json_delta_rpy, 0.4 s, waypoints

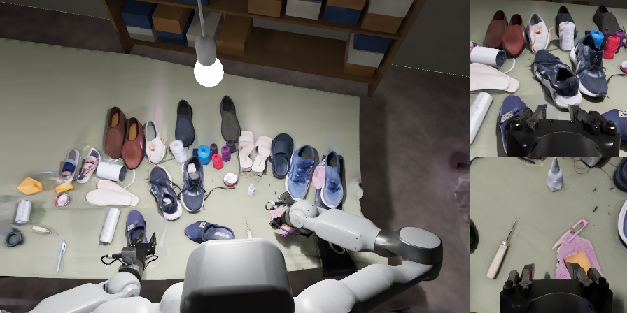R 372 -199 88, 19 21 -96, 53 -85 -9, 51. L 322 299 197, 74 -5 -67, -7 -100 0, 33. Camera 3 -39 1446, 45 0 -89, -5 -100 -2

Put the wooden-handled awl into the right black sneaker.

{"right": {"position": {"x": -47.3, "y": 110.5, "z": -3.1}, "rotation": {"roll": -7.1, "pitch": 2.1, "yaw": -22.1}, "grip": 0.44}, "left": {"position": {"x": 0.0, "y": 0.0, "z": -0.1}}}
